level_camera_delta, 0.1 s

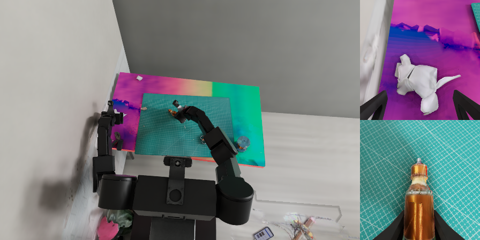R 7 1209 750, -51 77 37, 60 1 80, 31. L -369 1160 715, 3 71 70, 100 0 -5, 78. Camera 1228, 2 86 51, 100 -2 0

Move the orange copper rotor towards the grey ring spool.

R499479500500500500489 L500500500500500500502
